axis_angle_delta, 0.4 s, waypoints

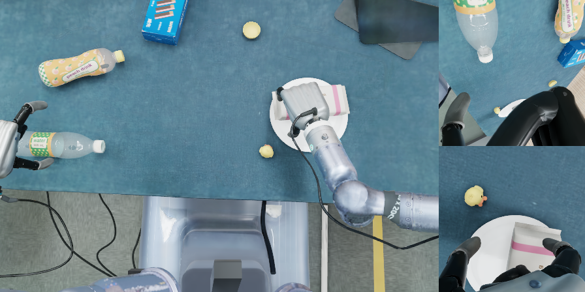R 379 -118 77, -3 14 -99, 94 34 2, 78, tips 5 79 135, -3 144 143, -12 77 84, -30 81 77, -49 79 77. L 266 396 181, 39 -53 -75, 90 8 42, 101, tips 7 63 137, 13 155 141, 24 86 75, 39 85 65, 53 88 52. Camera 146 13 849, 19 3 -98, 9 -100 -1

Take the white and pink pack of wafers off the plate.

right position: 5.7 -7.0 0.6; rotation: 0.43 0.18 -0.89 12.1; gripper: 10.0; thumb: 0.0 -0.8 0.5; index: 0.1 0.8 -0.2
